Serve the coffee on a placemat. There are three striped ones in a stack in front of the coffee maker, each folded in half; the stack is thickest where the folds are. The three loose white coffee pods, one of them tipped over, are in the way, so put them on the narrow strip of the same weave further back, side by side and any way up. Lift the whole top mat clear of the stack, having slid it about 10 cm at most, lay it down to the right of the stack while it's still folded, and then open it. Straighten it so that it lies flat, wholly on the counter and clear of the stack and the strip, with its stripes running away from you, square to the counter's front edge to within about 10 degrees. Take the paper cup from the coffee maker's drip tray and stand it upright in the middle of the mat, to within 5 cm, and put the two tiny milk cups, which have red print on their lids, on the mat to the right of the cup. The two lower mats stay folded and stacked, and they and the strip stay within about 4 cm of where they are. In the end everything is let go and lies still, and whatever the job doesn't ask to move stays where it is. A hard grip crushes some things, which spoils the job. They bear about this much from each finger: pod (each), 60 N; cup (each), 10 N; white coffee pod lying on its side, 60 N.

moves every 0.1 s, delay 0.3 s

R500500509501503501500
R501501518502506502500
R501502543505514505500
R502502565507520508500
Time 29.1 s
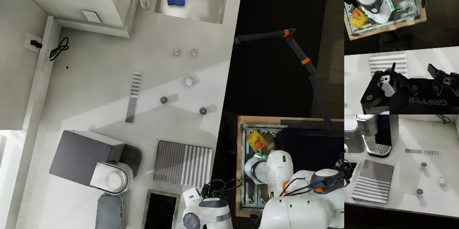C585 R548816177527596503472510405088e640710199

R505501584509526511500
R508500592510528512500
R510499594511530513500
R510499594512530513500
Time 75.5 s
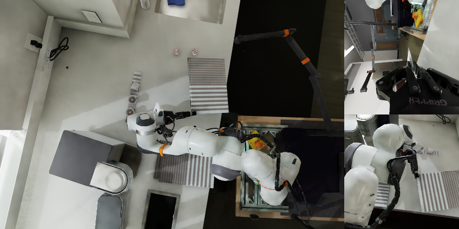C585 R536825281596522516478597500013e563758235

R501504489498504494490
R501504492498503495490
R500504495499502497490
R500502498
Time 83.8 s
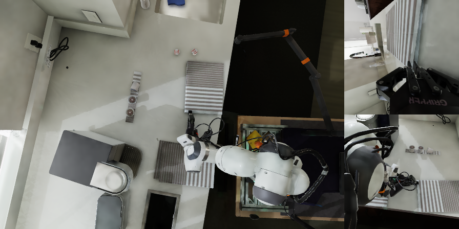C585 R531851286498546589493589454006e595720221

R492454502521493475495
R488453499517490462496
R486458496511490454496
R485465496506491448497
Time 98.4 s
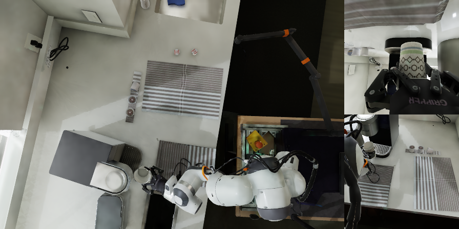C585 R469834208421544543453501412070e593720209

R554486588502526504500
R553487587502526504500
R553488585502526504500
R553488584502525504500
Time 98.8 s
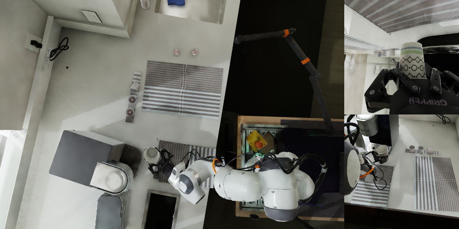C585 R480833236434544561433501426070e599717210

R553488584502525504500
R553489584503525503500
R552489583503526503500
R550489582503525503500
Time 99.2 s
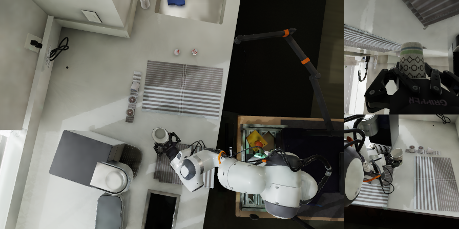C585 R491832262450543575417501444070e601716213

R547490581502525502500
R545492582502525501500
R543495581502525500500
R540498580502524500500
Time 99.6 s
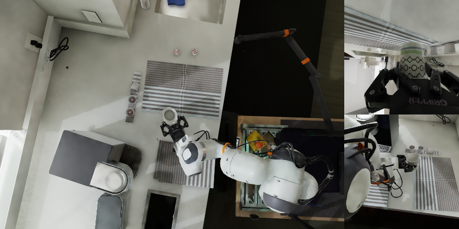C585 R504830287469542585406500466070e602716218

R534511568502521500500
R528522557502517499500
R519533537502512499500
R512538522502509499500
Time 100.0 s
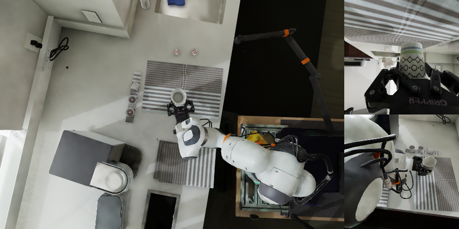C585 R515830311488542590401499488070e600718224

R506531510502506501500
R503522505502504502500
R502508503503503503500
R502498502504502503500
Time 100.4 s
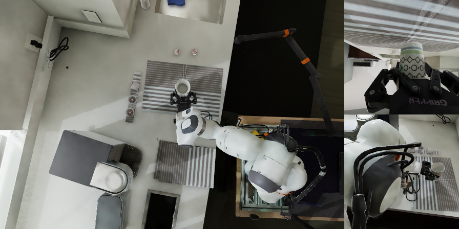C585 R520841320498543590400502496070e595723231

R502497500503502503500
R503496500503501502500
R503496500503501502500
R503496499503501502500
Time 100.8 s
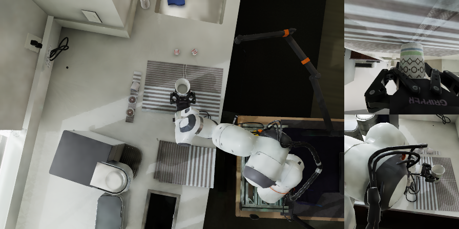C585 R520844321499543590400502498070e592726233

R503496499503501502500
R503497499503501501500
R503497498
R503498498
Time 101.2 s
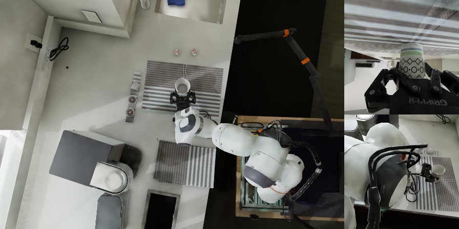C585 R520843321499542591400500498070e592726233

R503499498
R502499498
R502498499
R501498499
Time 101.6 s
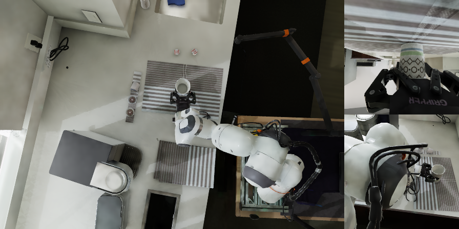C585 R520843321499540592400500499070e592726233

R501498500
R501498500
R501498500
R501498500
R501498500
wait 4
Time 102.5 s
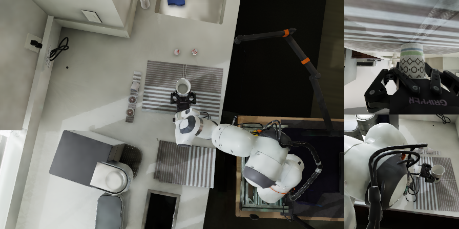C585 R520843321499540592400500499070e592726233

hold
R500501500500500500516
R500501501500500500516
R500500501500500500514
R500500500
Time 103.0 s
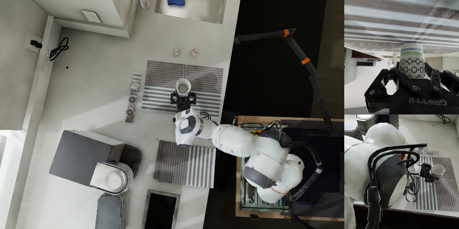C585 R520843321499540592400500499073e592726233

R500499493
R500498485
R499495467
R499491452
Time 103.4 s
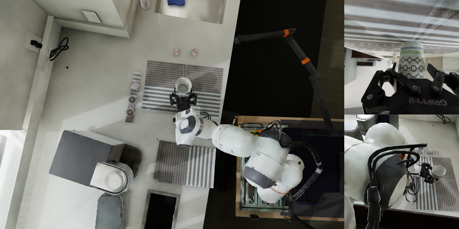C585 R520843321499540592400500499086e592725233

R500475457495500501500
R501460468490500501500
R502443500484499501490
R502433525478497501490
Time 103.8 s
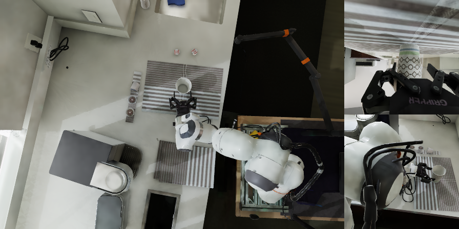C585 R519842311497541591400500497086e595723229

R501435548474496501492
R498440562472494502500
R491457573473493502491
R485474579473492503491
